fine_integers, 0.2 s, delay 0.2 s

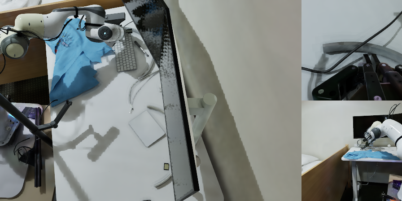R 680 568 17, 17 70 -69, 98 -3 21, 8. Camera 897 -507 1156, -3 46 -89, 100 5 -1
67988,56752,1656,-17671,-18826,-9560,806

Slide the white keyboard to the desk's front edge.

69829,54853,1651,-17801,-18416,-9996,770
